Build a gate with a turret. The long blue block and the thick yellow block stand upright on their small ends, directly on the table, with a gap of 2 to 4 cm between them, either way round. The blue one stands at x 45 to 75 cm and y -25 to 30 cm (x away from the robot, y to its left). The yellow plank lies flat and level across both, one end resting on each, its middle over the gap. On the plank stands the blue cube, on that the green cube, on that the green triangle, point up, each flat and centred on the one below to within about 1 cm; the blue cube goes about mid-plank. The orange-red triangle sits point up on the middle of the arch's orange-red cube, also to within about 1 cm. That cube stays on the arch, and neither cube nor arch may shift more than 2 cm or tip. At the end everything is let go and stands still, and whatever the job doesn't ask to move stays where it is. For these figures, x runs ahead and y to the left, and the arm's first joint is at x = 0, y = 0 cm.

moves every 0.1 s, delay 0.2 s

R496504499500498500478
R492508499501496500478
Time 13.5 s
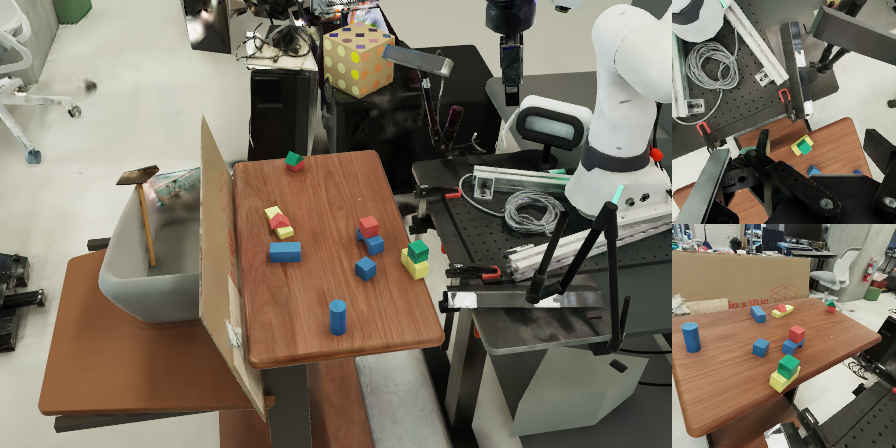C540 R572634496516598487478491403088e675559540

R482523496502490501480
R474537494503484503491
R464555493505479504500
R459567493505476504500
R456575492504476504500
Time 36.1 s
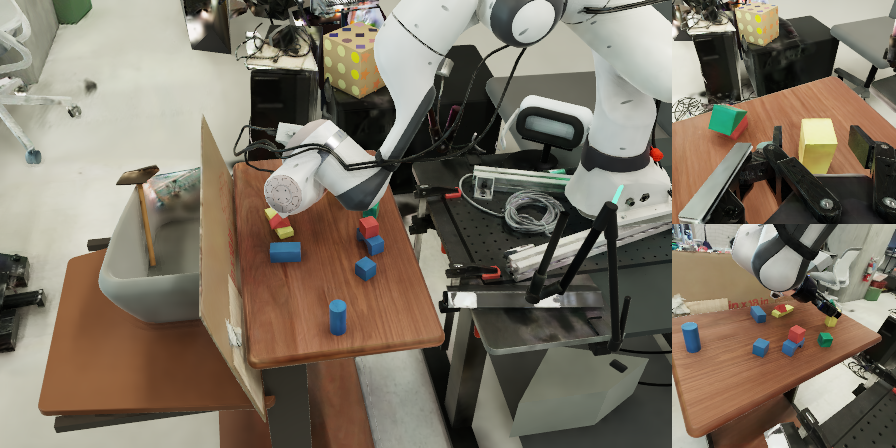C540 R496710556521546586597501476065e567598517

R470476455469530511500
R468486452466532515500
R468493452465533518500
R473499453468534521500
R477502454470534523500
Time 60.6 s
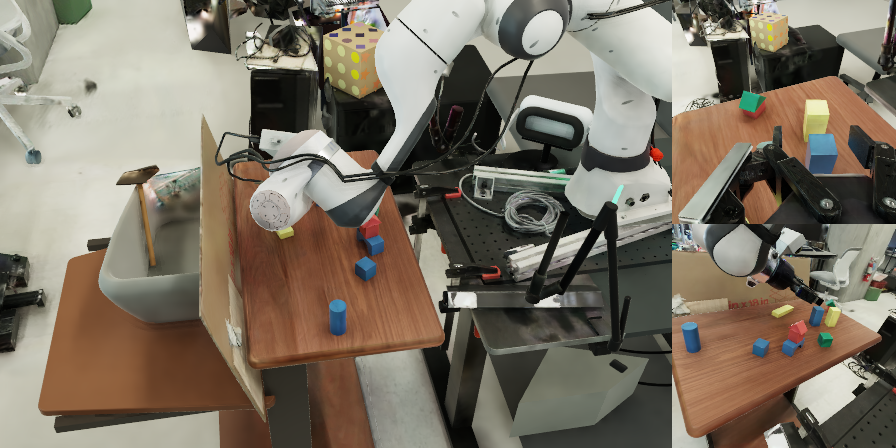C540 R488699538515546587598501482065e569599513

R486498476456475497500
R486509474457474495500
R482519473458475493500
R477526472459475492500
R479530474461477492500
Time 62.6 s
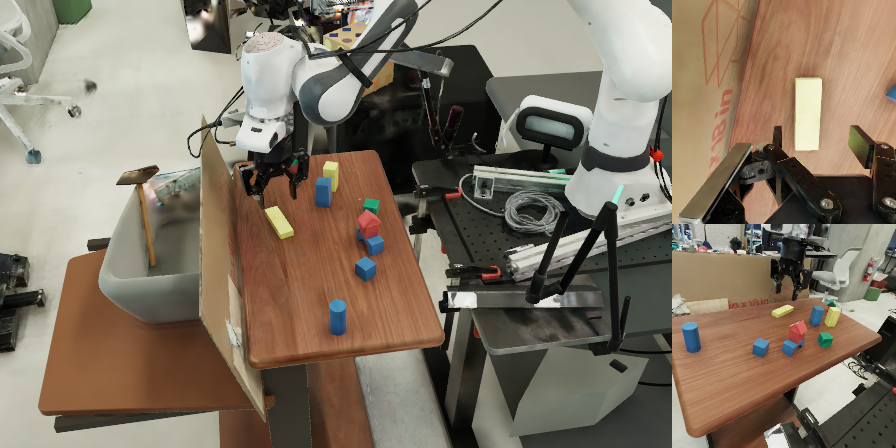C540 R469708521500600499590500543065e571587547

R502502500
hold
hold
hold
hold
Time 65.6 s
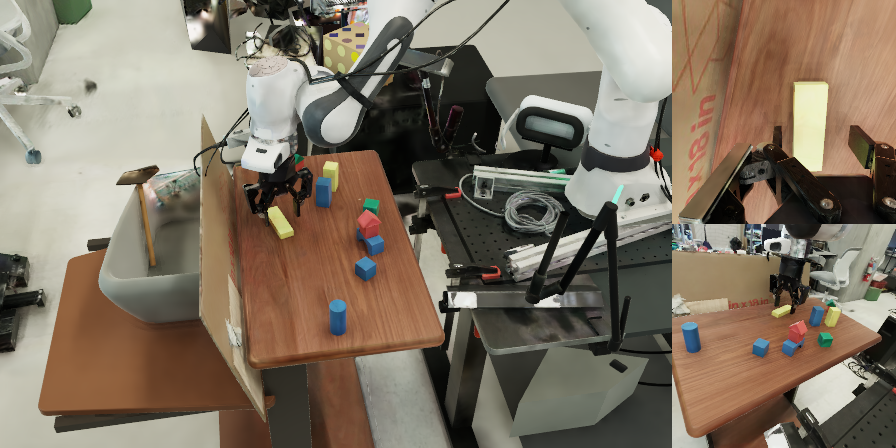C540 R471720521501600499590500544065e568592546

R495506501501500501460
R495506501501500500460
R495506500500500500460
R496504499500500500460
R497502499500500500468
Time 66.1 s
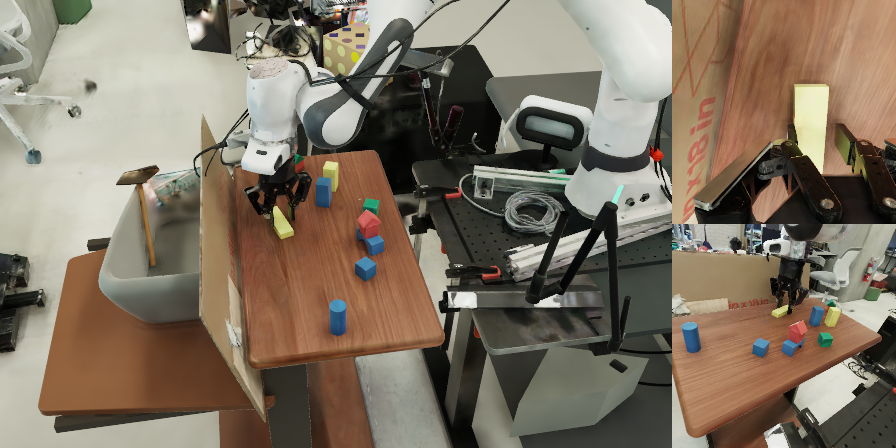C540 R470721522500600500590500544037e568592546

R499501499499500500471
R500501499499500500471
R501501499499500499471
R501501499
R502501499
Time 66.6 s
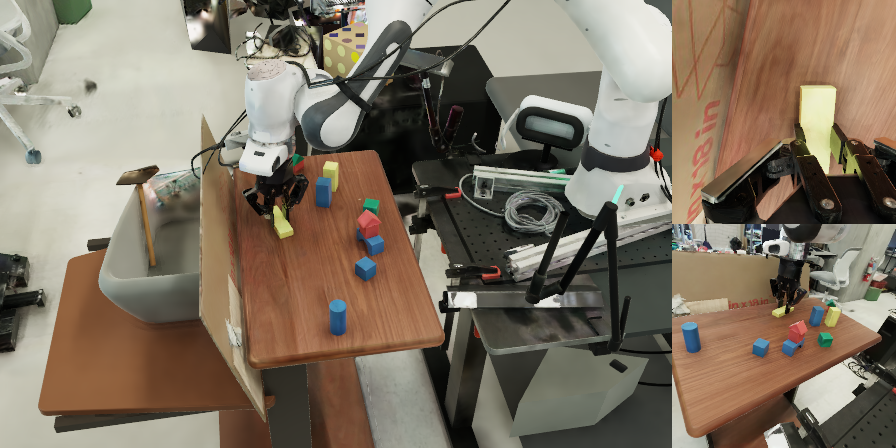C540 R469721522500600500590500544029e567593546

R502501500
R503501500
R503501500
R503501500
R503501500
R503501500
R503501500
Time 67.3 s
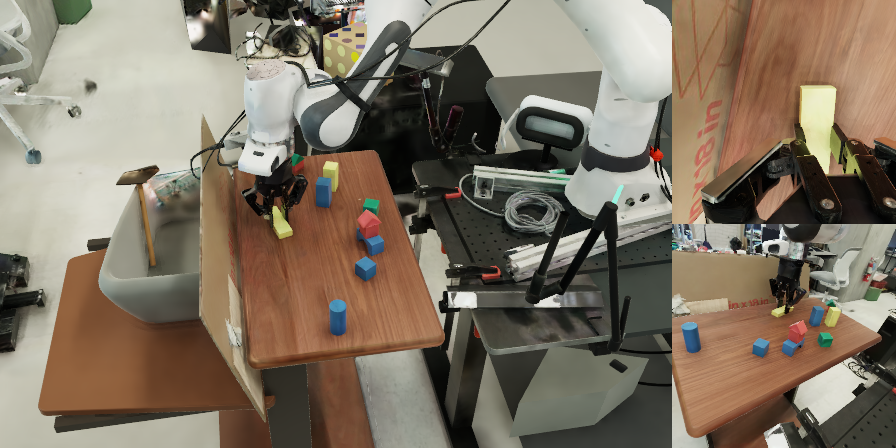C540 R469721521500600500590500544029e567594546

R503501500
R503501500
R503501500
R507495501
R511488502
R518470506500501499490
R525451511501504500490
R536435523501514501490
R545425535501524502490
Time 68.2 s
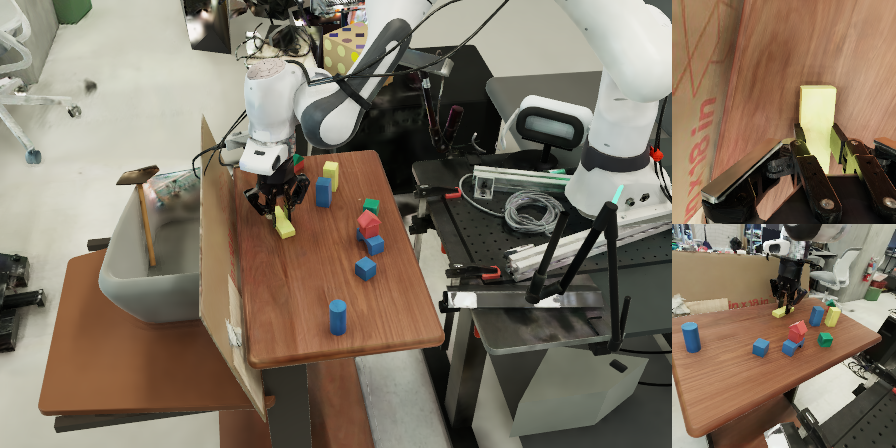C540 R471720522502600499590499543029e569592547

R552434545502532502490
R555446551502536502490
R551464547502535502490
R544477542502533503490
R534487533502529503490
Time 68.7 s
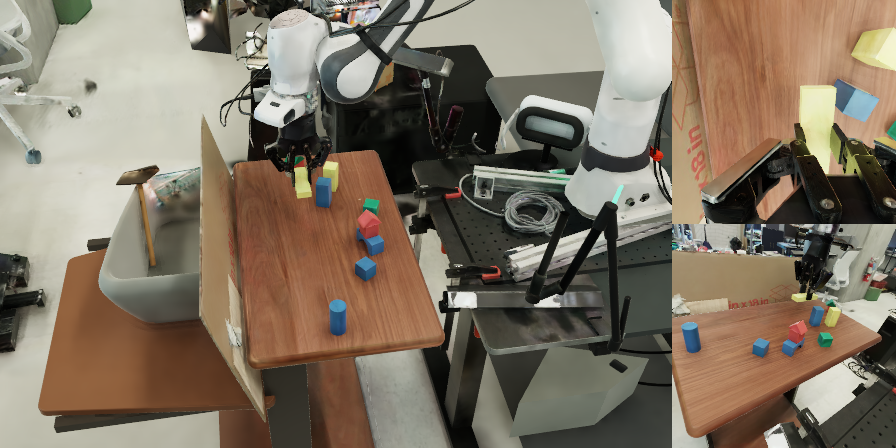C540 R481703532502600498598498518029e580576550

R526492527502526504490
R516496519501522504490
R509499513501518504490
R504500509501512505490
R500500506501508505490
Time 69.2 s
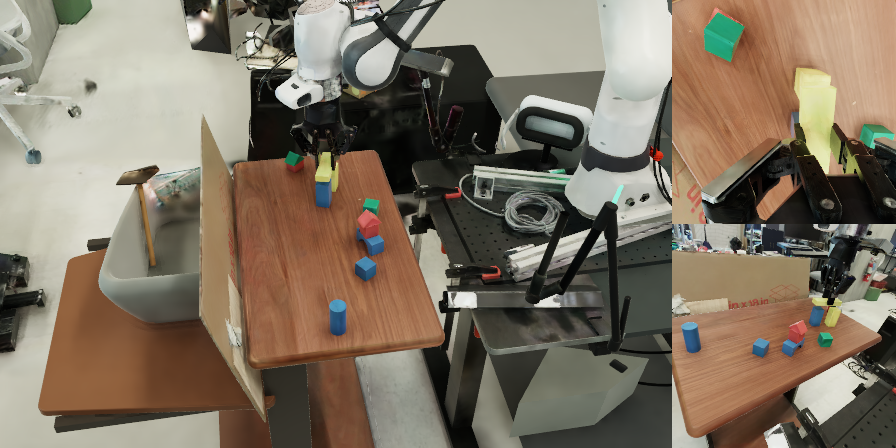C540 R494702545504600499599496484029e588569551

R497497504501504504490
R495494503502503504490
R493492502502502504490
R493492503502502504490
R493492503502502504490
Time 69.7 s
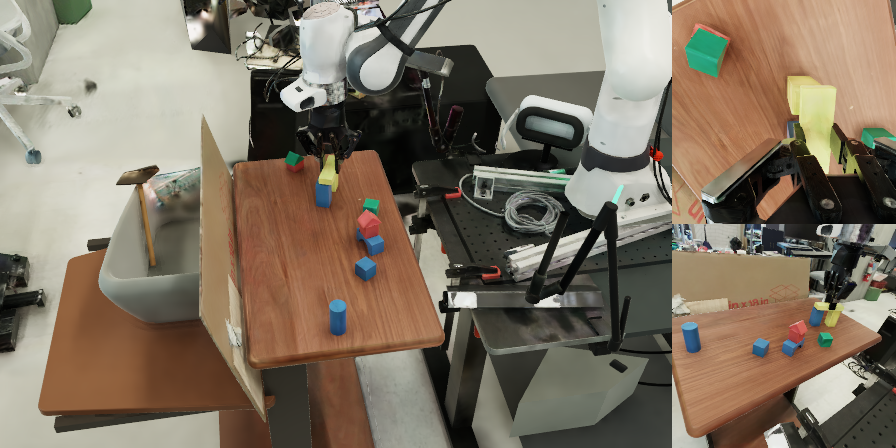C540 R496705546504600498597496477029e588569551

R493492503502502504490
R493492503502502504490
R495492503502502503490
R496495502501501503490
R498499502
R500502502
R501505502
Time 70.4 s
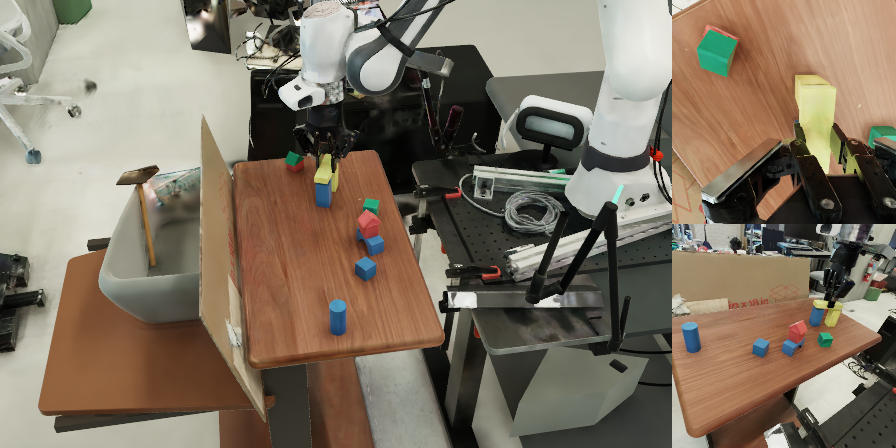C540 R494705547500600499597499475029e588569550

R503504501
R504503500
R504503499
R503502500
R503502500
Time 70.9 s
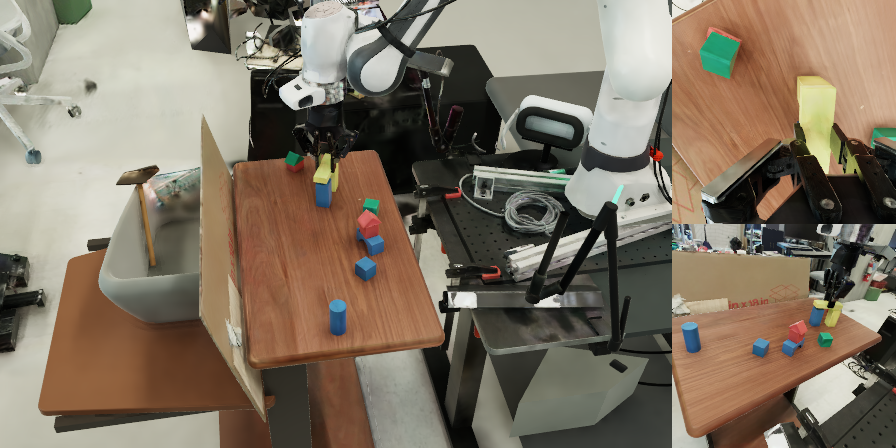C540 R494705547500600499597500475029e588569550

R502501500
R502501500
R502501500
hold
hold
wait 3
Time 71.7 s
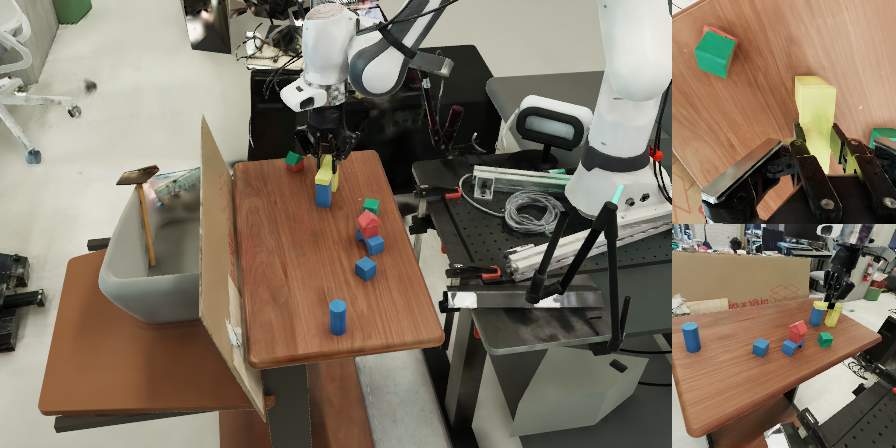C540 R494706547500600499597500475029e588569550

R500500501501500499537
R500500501501500499537
R500500501500500499537
R500499500500500499528
R502495500500500499519
R503492500500500499509
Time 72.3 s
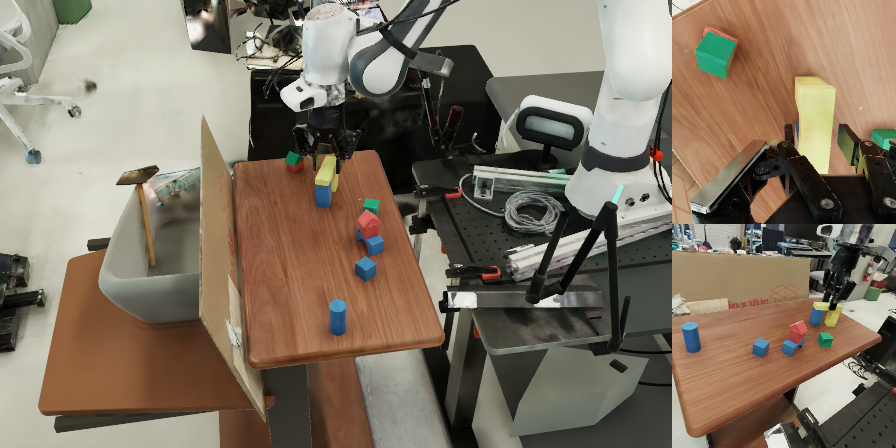C540 R494706547500600500597500475047e588569550

R507480493500501499500
R512470486500502499500
R519466465500508499500
R525466446499512499500
R529475429499516499500
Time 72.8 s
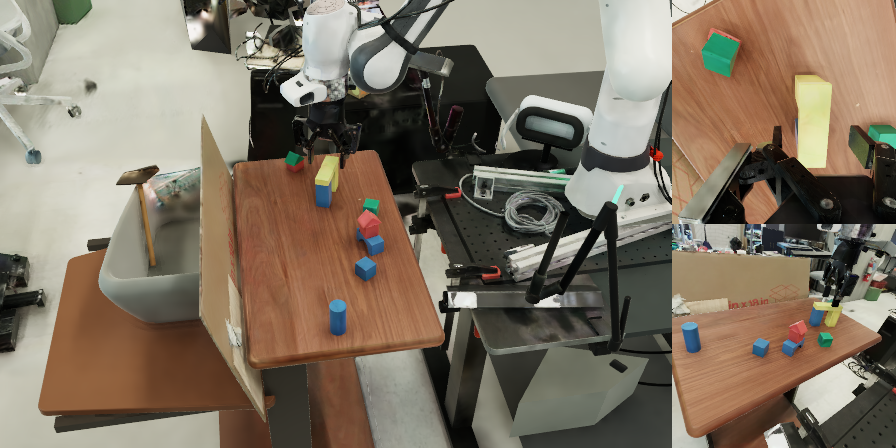C540 R494703547499600501597501474066e590568549

R531484420498518499500
R531494419498520499500
R530501421498520499500
R526510424498521499500
R522517425498521500500
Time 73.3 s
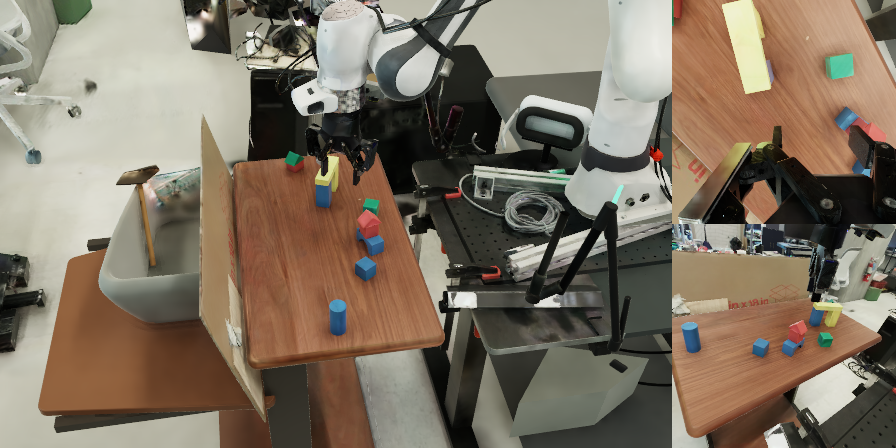C540 R501694523499600501590502457066e598562540

R518524431498520500500
R515529436499520500500
R510532451499517500500
R505533464499515500500
R501526480499509500500
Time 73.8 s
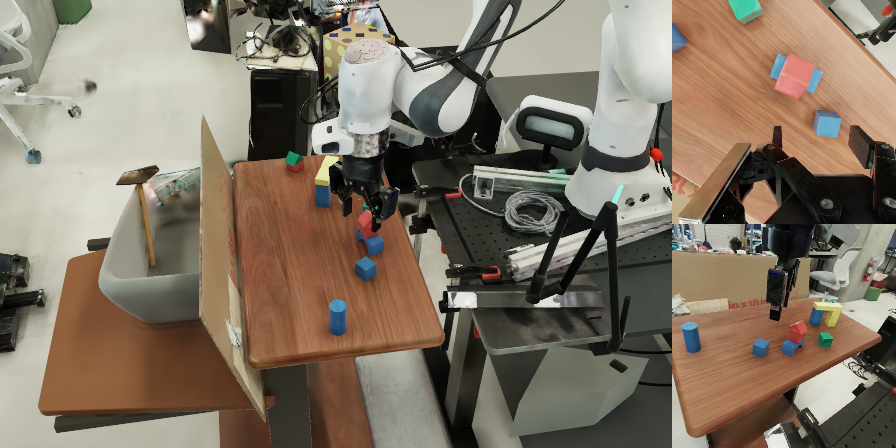C540 R512699492500600501575501434066e597562531

R499518489499505500500
R496511495
R495506497
R494504497
R495504496
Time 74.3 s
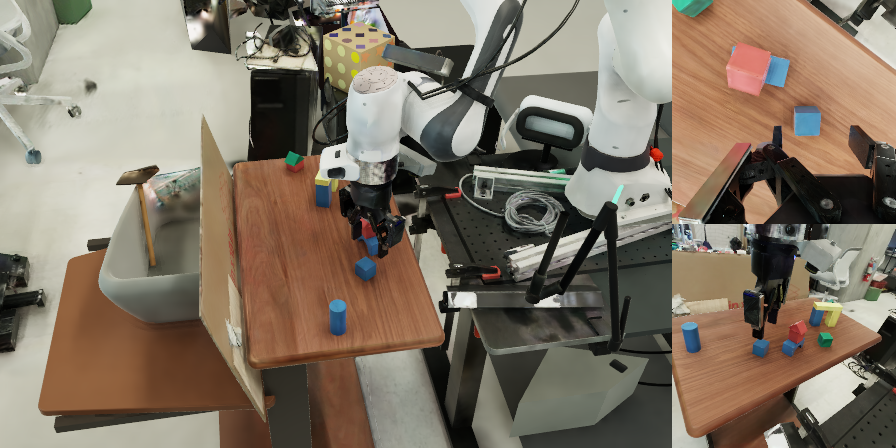C540 R515706485500600501568500427066e593565528

R495504496
R495504496
R495504496
R496504497
R497503498
R499502499
hold
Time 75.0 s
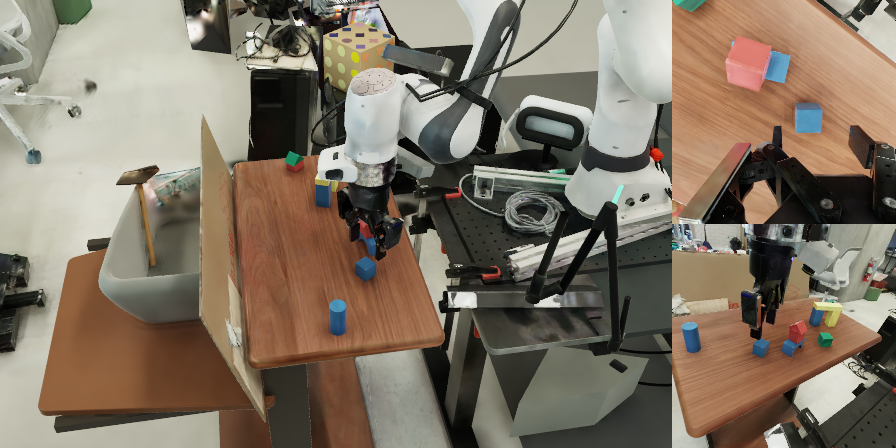C540 R514707485500600500568500426066e592566528

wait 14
R499505500
R497512500
R496523499
R496534497
R497537497
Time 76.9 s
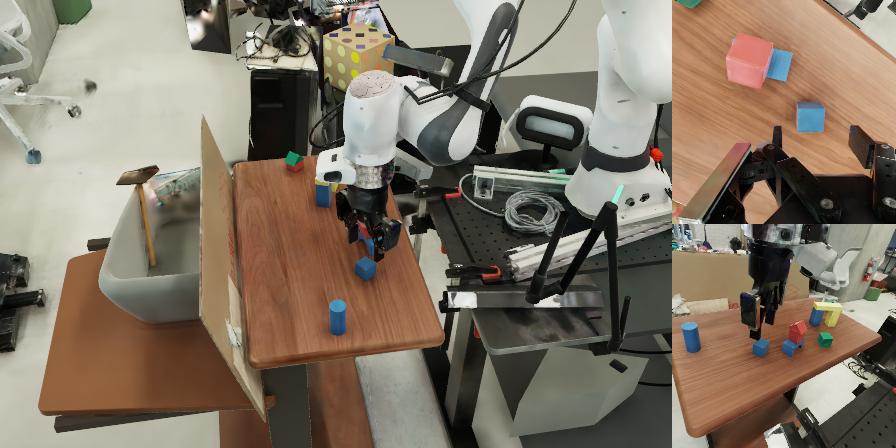C540 R513708485499600500568501426066e591566528

R497536497
R498526498
R500517498
R499510498
R499506498
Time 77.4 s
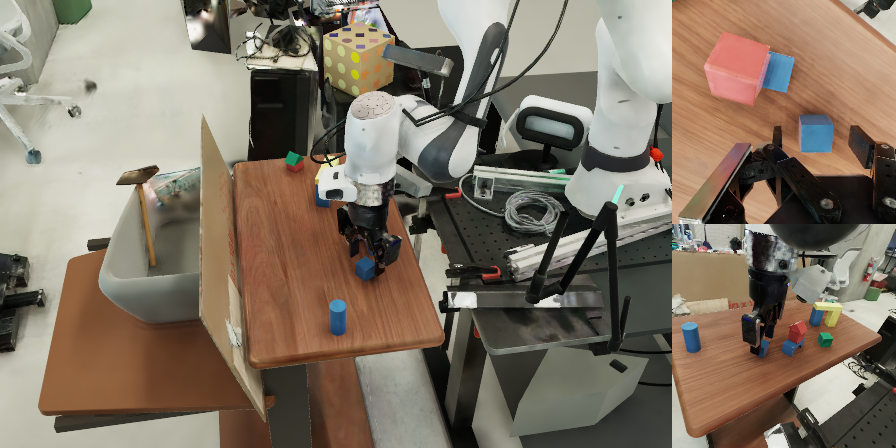C540 R514718485500600501568501426066e586571527

R498505498
R498505498
R498505498500500499460
R498505498500500499460
R498505498500500499460
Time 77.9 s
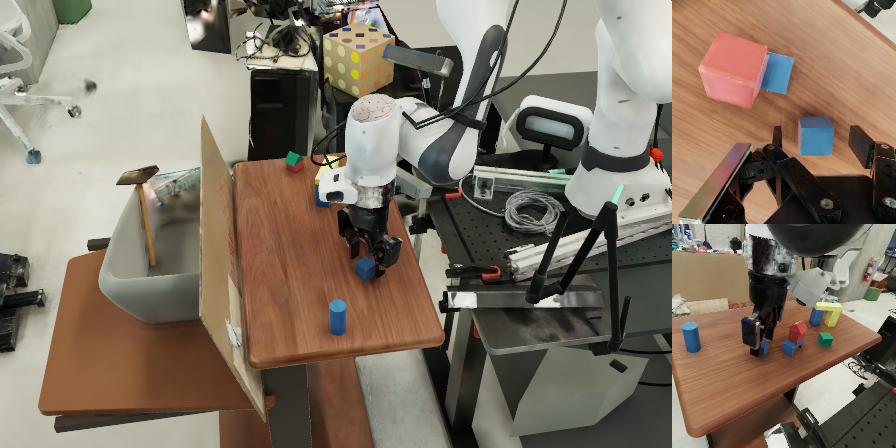C540 R514718485500600500568501426064e585571527

R498504499500500499460
R499503499500500499460
R499502500500500500468
R501502500500500500470
R501502501500500499470
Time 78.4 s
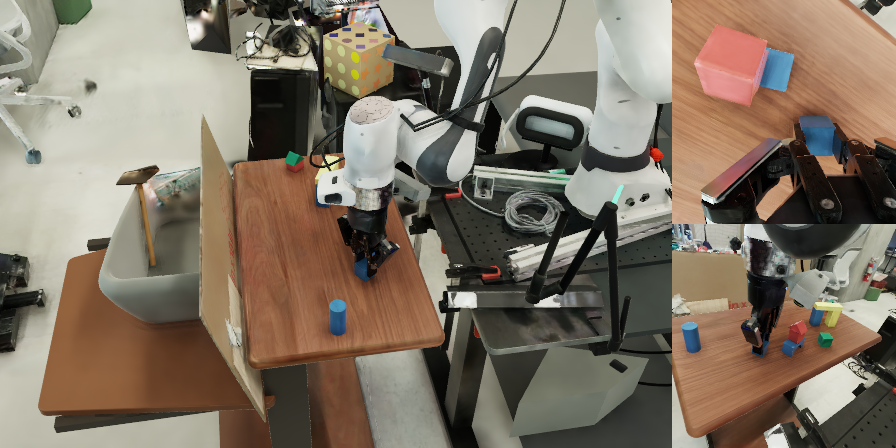C540 R513719484500600500568500426029e584572527

R501502501500500499470
R501501501
R501501501
R502501501
R502501501
R502501501
R502501501
R502501501
R502501501
R502501501
R502501501
R502501501
R502501501
R503496501
R505490502
R506473505
R508457507
R505433513500498500490
R502415518499496501490
R498408531499493501490
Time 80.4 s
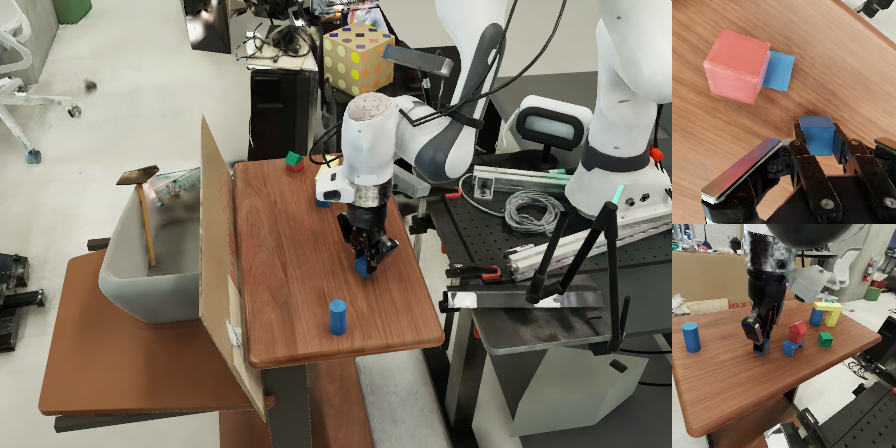C540 R513716485501600501567500426029e587570527

R496409541499490501490
R492423556499486500490
R488436564498484500490
R484456572497481499490
R480472576497480499490
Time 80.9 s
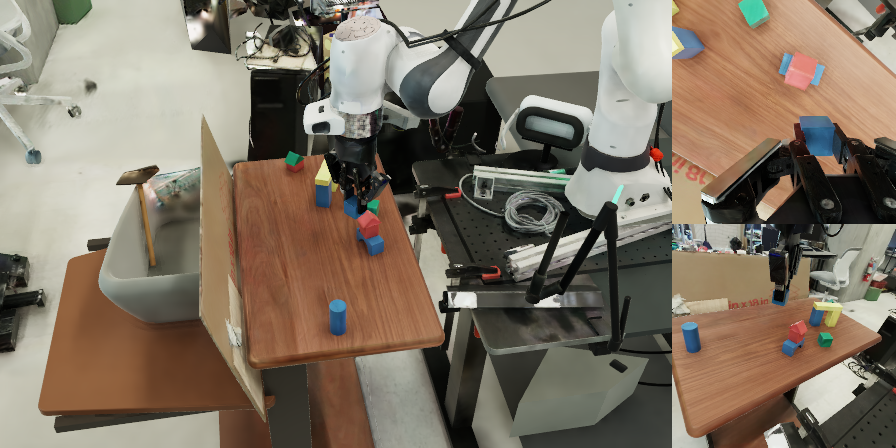C540 R508688498500600501574501433029e601560532

R478491577498479500490
R476504576498478501490
R478516566498479501490
R479523558498480501490
R481525544499483502490
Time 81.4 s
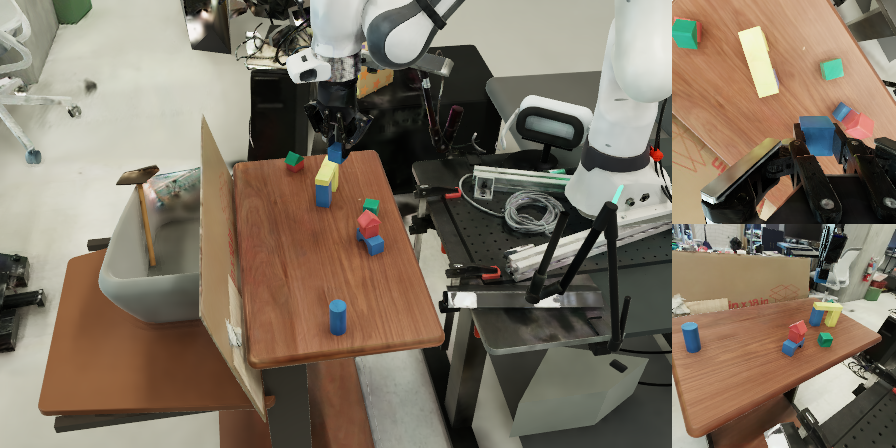C540 R500681526501600502587500450029e604558538

R483525534499485502490
R486522523500488503490
R488518517500489503490
R490514512500491503490
R491510509499493503490
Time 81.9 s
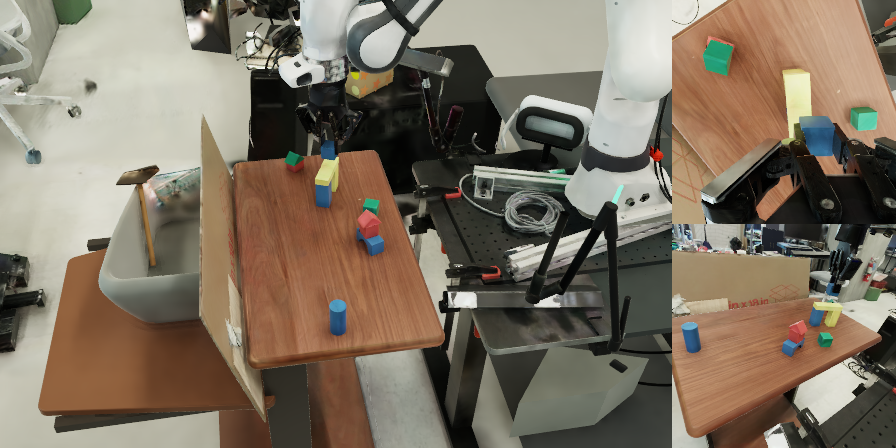C540 R496693545502600501595498468029e595564545

R492507507499495503490
R493505505500496503490
R496501502500497503490
R499497499500498503490
R498494499499498503490
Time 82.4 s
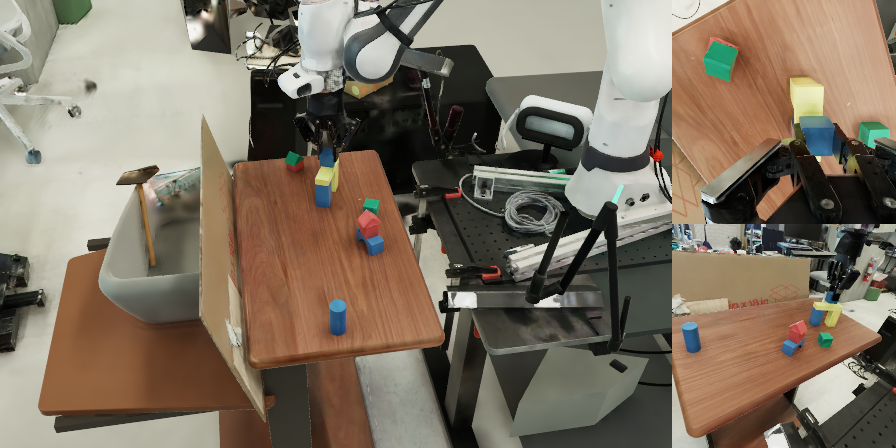C540 R495698548503600500596497473029e591566547

R498493499499498503490
R498493499500498503490
R498493499500498503490
R498493499499498503490
R499493499500498503490
R500497500
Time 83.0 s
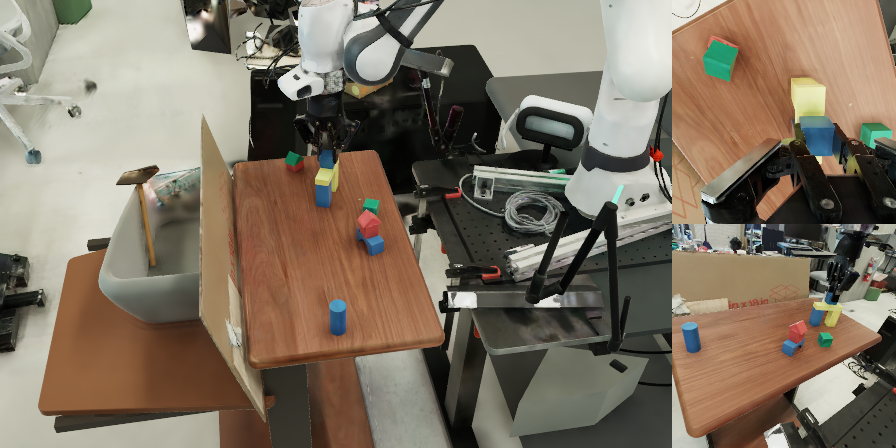C540 R494699548502600500596498473029e591567547

R502500500
R503503501
R503505501
R503504502
R504503502
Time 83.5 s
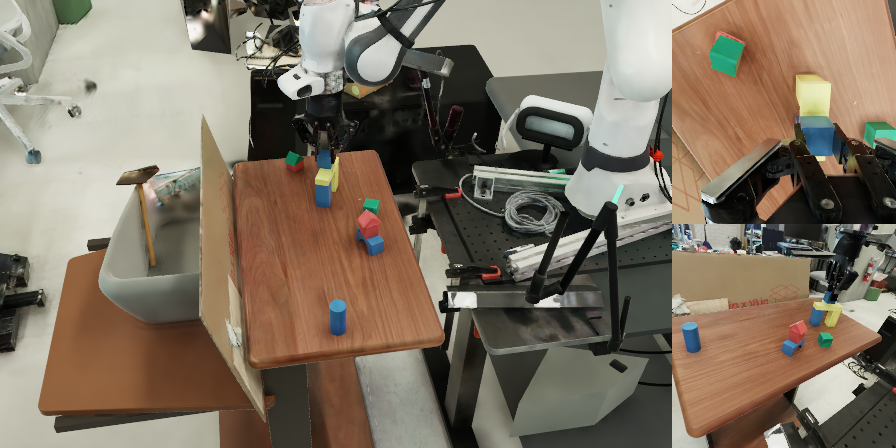C540 R494699547500600500597500474029e591567547

R503502502
R502501502
R502501502
R502500502
R502500502
R502500501
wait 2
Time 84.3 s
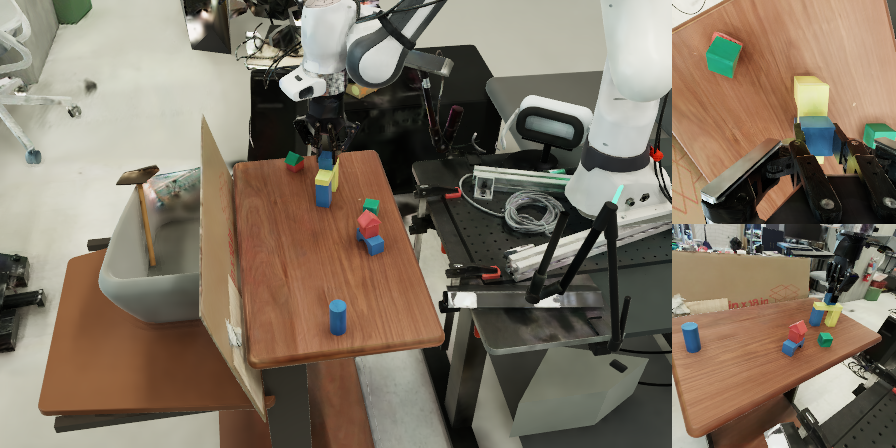C540 R494700547500600500597500474029e591567547

hold
hold
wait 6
R500499500499501500536
R499498500499501500536
R499498500500500500536
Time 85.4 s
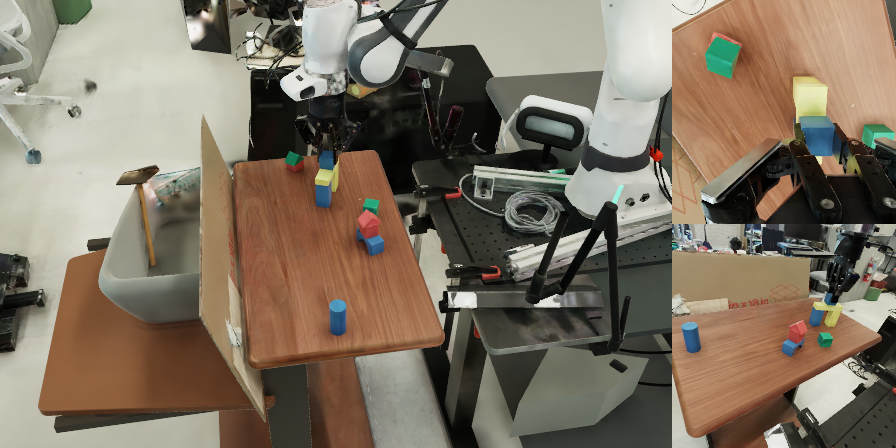C540 R495700548500600500597500475029e591566547

R500498499500500500528
R501495499500500499518
R503491499499500499508
R508478497
R513466496
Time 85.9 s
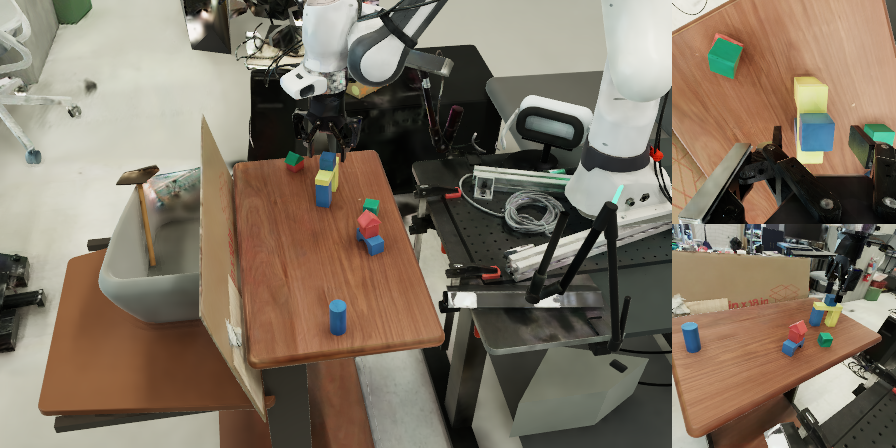C540 R494699548499600500597501475066e592566547

R528454485
R542447475499501499500
R553472462
R560500455
R554536458
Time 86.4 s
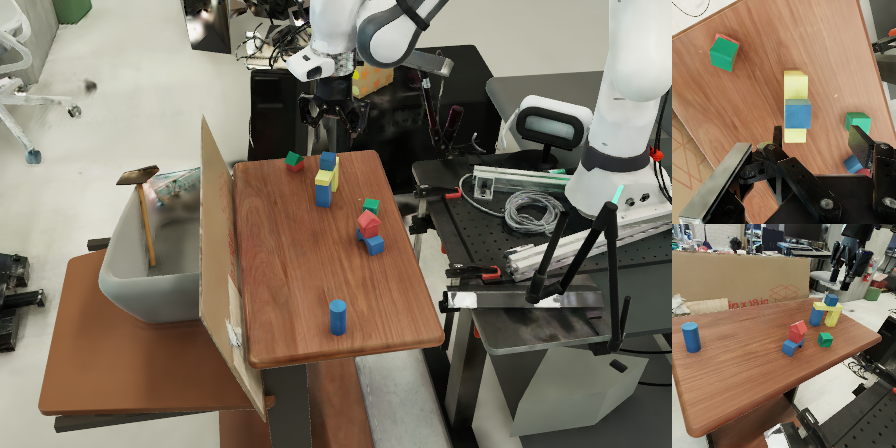C540 R499687544499600501597502475065e600560544

R542560464
R527562476
R515556485
R503538493
R497524497
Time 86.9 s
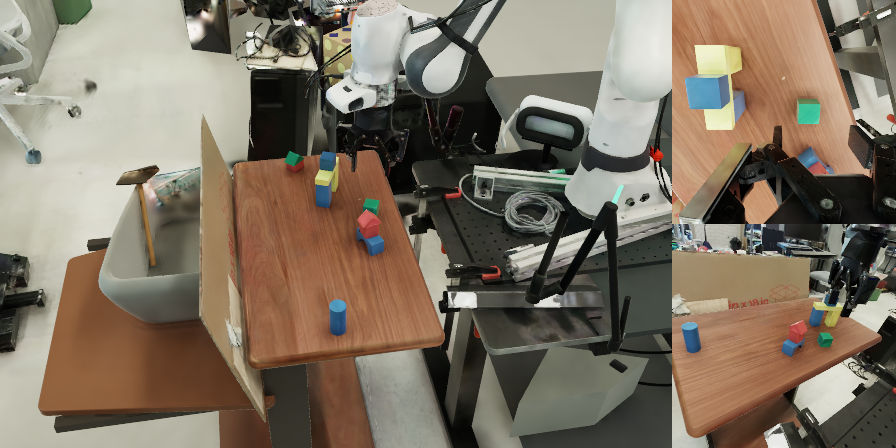C540 R518699532500600501597501476065e607557540

R493512498
R493506498
R492504498
R493503498
R493503498
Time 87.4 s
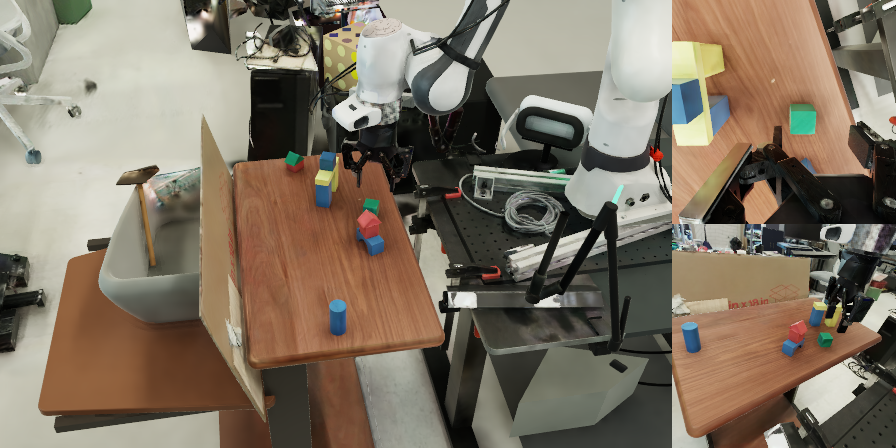C540 R520706531500600500597500475065e602559541

R493503498
R493503498
R494503498
R495503499
R497502500
hold
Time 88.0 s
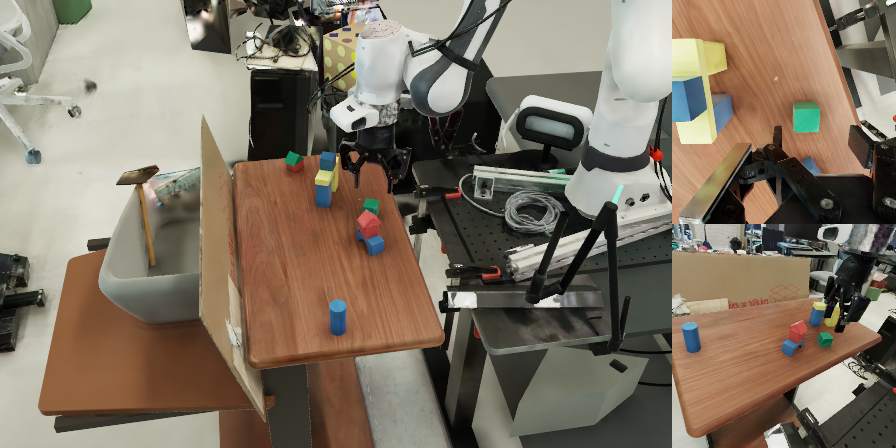C540 R518707530499600500597501474065e601560541

hold
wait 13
R500506500
R498513500
R497524499
R495535499
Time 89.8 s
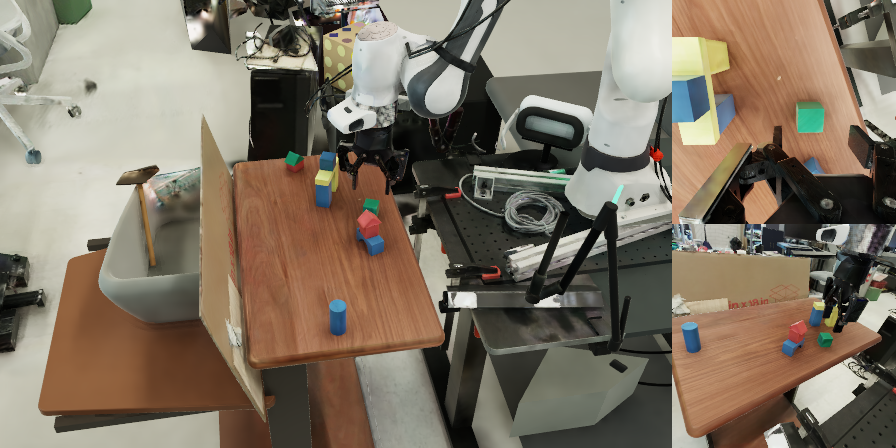C540 R517707530500600500597500474065e599561541

R495538499
R495537499500500500500
R496528499
R498518498499500500500
R497511498
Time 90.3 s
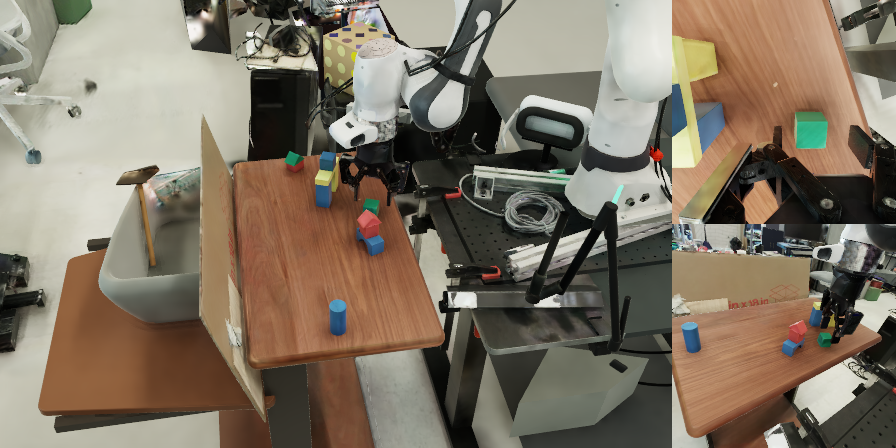C540 R519716531500600501597500475065e594564542

R496506499
R495505499
R495505499
R495505499499501501460
R495505499499501501460
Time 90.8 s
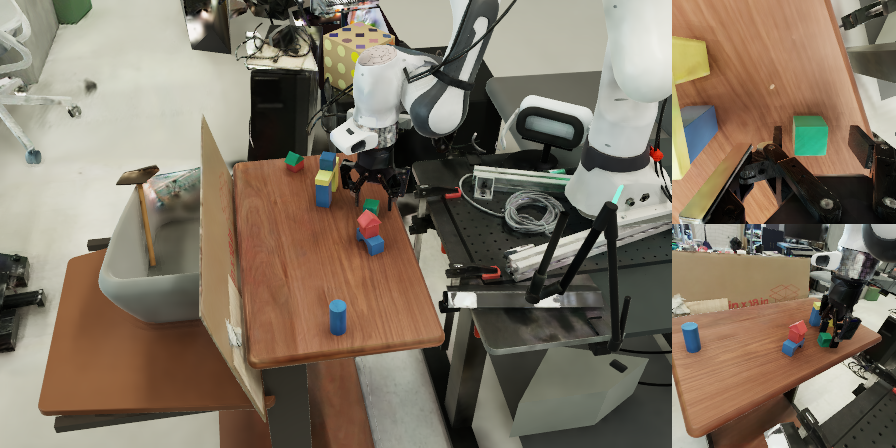C540 R519718530501600501597499475065e592565542

R496505500499501501460
R497505500499501500460
R498504500499501500460
R499502499500500500468
R500502499500500500470
